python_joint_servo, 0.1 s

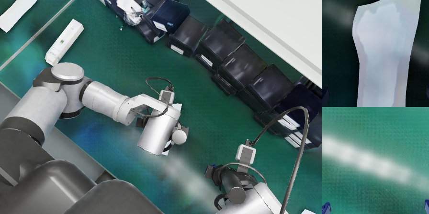R joints -51 -65 55 -134 -53 80 -34, 317 -160 136, 31 14 -94, 39 -92 0, 94. L joints -44 32 -56 -113 37 101 -14, 296 88 52, 18 8 -98, 49 -87 1, 99. Camera 191 6 1026, 15 13 -98, 66 -75 0
right.servo_j([-0.885, -1.138, 0.964, -2.337, -0.934, 1.392, -0.595])
right.gripper.move(0.094)
left.servo_j([-0.775, 0.562, -0.980, -1.970, 0.648, 1.769, -0.241])
left.gripper.move(0.099)

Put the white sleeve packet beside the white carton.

left.servo_j([-0.750, 0.563, -1.007, -1.882, 0.614, 1.683, -0.205])
left.gripper.move(0.100)
